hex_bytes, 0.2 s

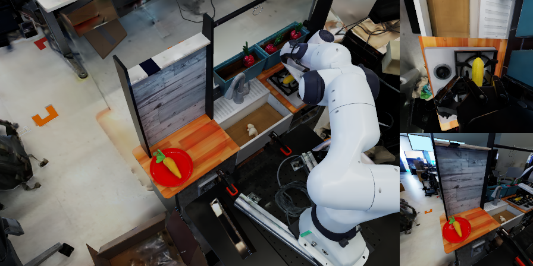R 436 1258 1075, -16 97 21, -57 -26 78, 52. Camera 1414, 0 85 52, 100 0 0

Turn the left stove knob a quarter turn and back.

8008047E7800800800681
